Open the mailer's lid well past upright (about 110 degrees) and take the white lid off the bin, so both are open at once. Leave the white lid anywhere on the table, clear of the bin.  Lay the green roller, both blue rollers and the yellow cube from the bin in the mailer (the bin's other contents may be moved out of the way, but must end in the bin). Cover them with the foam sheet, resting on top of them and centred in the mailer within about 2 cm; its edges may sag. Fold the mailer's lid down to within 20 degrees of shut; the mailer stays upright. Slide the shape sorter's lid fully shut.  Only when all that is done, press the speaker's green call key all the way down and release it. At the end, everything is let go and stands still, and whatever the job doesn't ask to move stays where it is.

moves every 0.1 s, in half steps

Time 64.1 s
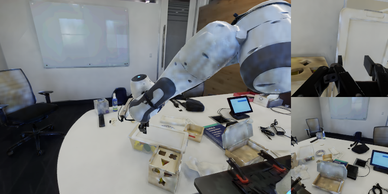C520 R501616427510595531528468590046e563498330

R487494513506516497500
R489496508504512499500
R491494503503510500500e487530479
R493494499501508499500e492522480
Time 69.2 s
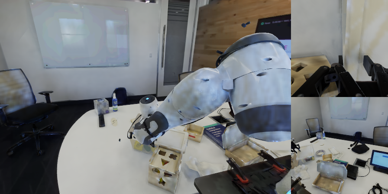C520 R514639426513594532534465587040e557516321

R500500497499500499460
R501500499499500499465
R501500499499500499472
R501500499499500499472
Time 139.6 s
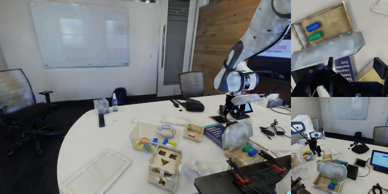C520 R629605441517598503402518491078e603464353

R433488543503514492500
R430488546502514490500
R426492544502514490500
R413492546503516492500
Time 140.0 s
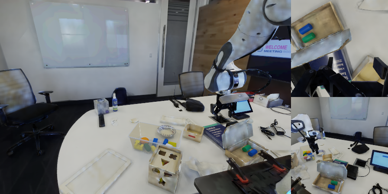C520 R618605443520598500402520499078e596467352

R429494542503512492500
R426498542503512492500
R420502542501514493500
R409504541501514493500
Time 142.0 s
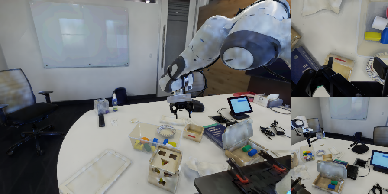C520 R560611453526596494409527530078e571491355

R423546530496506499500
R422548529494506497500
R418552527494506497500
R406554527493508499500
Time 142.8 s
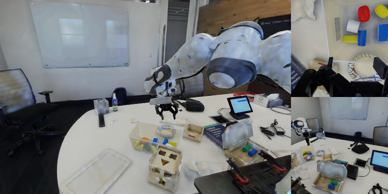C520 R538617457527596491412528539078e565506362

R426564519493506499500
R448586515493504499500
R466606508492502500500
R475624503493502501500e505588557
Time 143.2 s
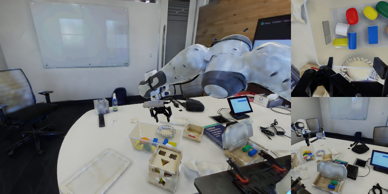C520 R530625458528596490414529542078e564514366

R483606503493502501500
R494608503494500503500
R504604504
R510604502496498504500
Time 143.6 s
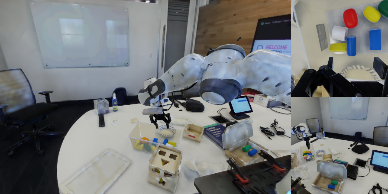C520 R531636458529595489415531542078e564521369

R510600499496498504500
R504584499496498504500
R501576499497498506500
R499570499496498507500
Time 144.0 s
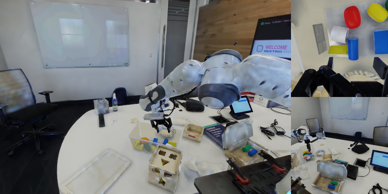C520 R533643457530595489415532542078e563524370

R499566499496498507500
R501564499496498507500
R501562499496498507500
R501562499494498506500
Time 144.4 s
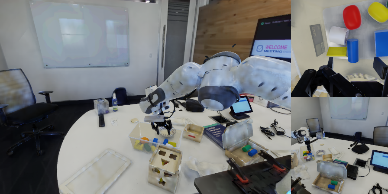C520 R534647457530595489415531542078e563526370

R503560497494498506500
R503560497494498506500
R499556499496498507500
R497550500494498508500
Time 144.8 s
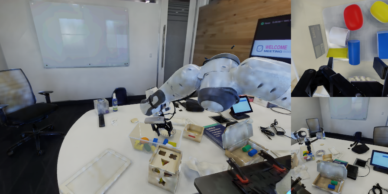C520 R534649456530595489415532542078e563527370

R496546499494498508500
R496542499494498508500
R497542500494498506500
R496542499494498506500
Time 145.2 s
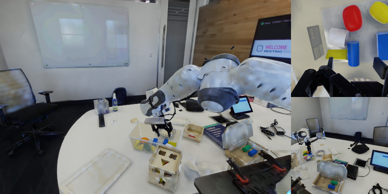C520 R534651456529595488415531543078e563528371

R499536501494496506500
R499526504496496504500
R499512504
R496502501
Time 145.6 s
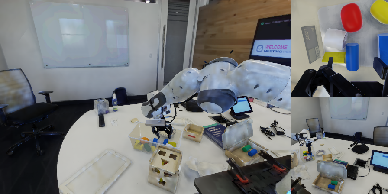C520 R534655457527595487414530541078e564531373

R496496499
R497496497
R501496496
R503498494
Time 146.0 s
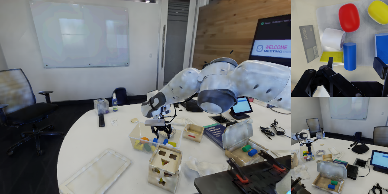C520 R533655457526596487414529541078e564531374

R506498494
R506498494
R506498494
R506498494
R506498494
R506498494
R504498496
R503498497
R503496497
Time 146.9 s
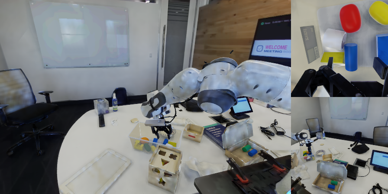C520 R534655457527595487414530541078e564531374

R501496499
hold
R500496500
R501496501
R501496501
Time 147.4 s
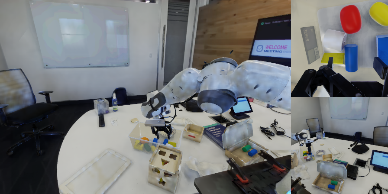C520 R534655456527595487414530541078e564531373

R503502503503500500467
R501508501501500499467
R501510501501500501470
R500516503501500501479
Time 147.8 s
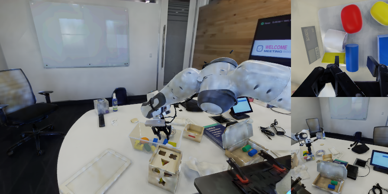C520 R534656456527595487414531541052e564531373

R501520504501498501488
R499522504
R499526504
R497530506
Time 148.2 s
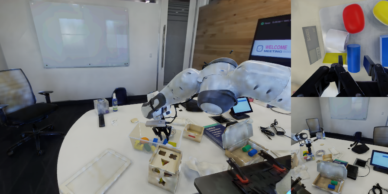C520 R535656456528595486414531540045e564531373

R496528507
R496530507
R493532507
R493534507
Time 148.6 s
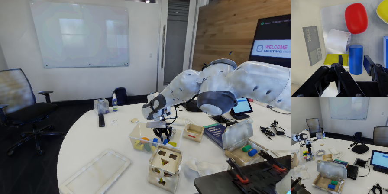C520 R536658455529595486414532540045e564532373

R493536507
R493538507
R493538507504498504500
R491532508504498504500
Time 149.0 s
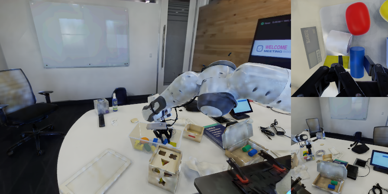C520 R537660455529595486414532540045e564534373

R490528510503500506500
R487522510503500506500
R486520511503500506500
R486520511503498506500
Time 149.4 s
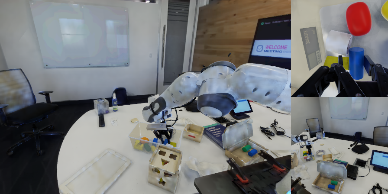C520 R537661455529595486414532540045e564534373

R486520511503498506500
R489518511
R493514510
R494508508
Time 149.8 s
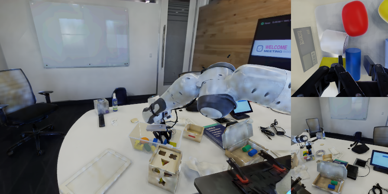C520 R536663455528595487413530540045e564535374

R496504507
R497500503
hold
hold
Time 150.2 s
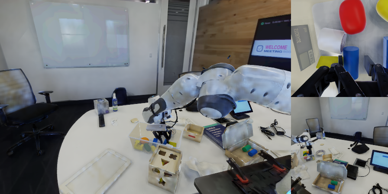C520 R536664456527596487413530540045e565536375

R500498497
R501498496
R503498497
R503498497
R503498497
R503498497
R503498497
R503498497
R503498497
R503498497
R503498497
R503498497
R503498497501502499460
R503498497501502499460
R503498497501502499460
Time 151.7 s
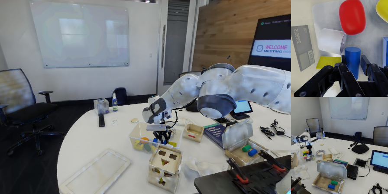C520 R536664456527596487413530540031e565536374

R501498499501502499467
R501498499501502499471
R501498499501502499471
R501498499500502500471
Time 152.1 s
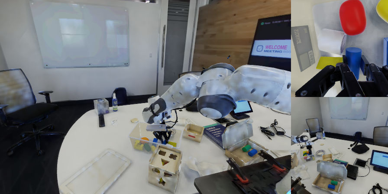C520 R536664456527595487413530540029e565536374

hold
hold
hold
hold
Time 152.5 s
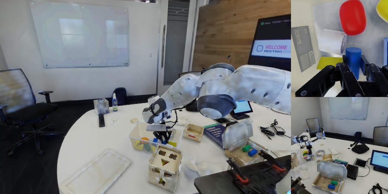C520 R536664456527595487413530540029e565536374

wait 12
R496486501
R491470503
R486448506
R484432507
R477400508
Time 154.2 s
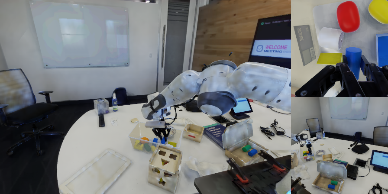C520 R534659457525596488413528541029e565533374

R473376510
R491356506501502496490
R510348502501504496490
R545378489503508497490
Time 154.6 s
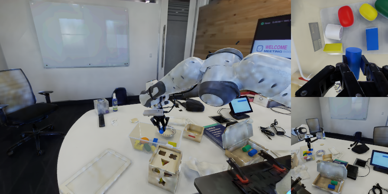C520 R530637460524596488414527543029e565521372

R572412477501512499490
R592440468501514499490
R577464473501508499490
R575468477506506500490e516422468
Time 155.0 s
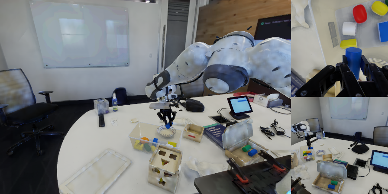C520 R541627457523596485418528550029e566509367

R575466480508506503490e522422468
R584460480508508503490
R568462481507506504490
R569458482507506504490
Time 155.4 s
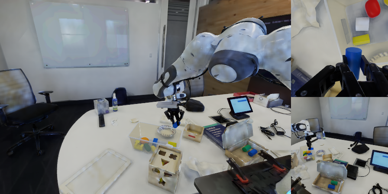C520 R553624454521597486421526556029e568500363

R571456484507506504490
R579454484510506504490
R562460489507504504490
R564460488508504506490
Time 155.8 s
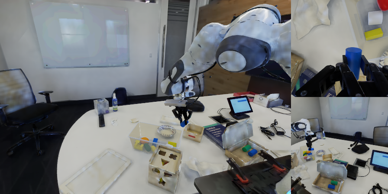C520 R564619451520597486425524561029e572492360

R567460491508506506490
R576456492511508506490
R559462495510506507490
R559462495510506507490
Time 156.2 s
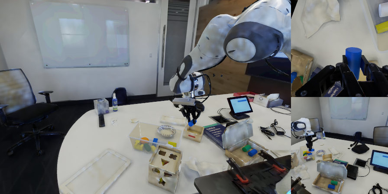C520 R576616447518597486429522566029e575486357

R564462496510508507490
R572460497513508507490
R558464502510506507490
R559466501511506509490e554446492
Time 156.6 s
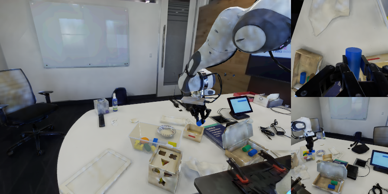C520 R587613444516598487433520572029e580480355

R562466501511508509490e558446494
R574464501513508507490
R558466505511506506490
R559468506513506507490
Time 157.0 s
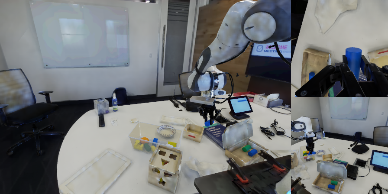C520 R599612441513598487438518577029e585475354

R564468508513506507490
R575470508513508507490
R559470512513504507490
R561472513513506507490
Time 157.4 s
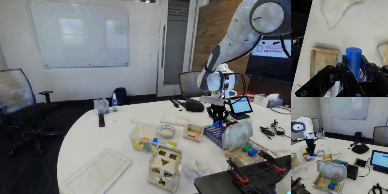C520 R610611437510599488444515581029e591471354

R565474515514506506490
R576474515514508506490
R561476519514506506490
R562476520514506506490
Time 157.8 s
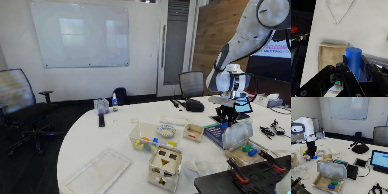C520 R622610434508599489449513585029e596468354

R566476522515508507490
R579476523515510507490
R563476528515508507490
R568478529515508507490
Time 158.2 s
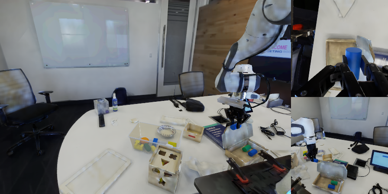C520 R632610430506599490454511588029e600465355

R575482530518510507490
R589482531518512507490e573476521
R575482536518508507490
R572496539518508510490
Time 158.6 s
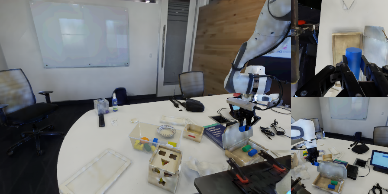C520 R643611427504600492460509591029e607463357

R572512545523508512490
R580524545524510513490
R566514547523508509490
R552526553523506509490
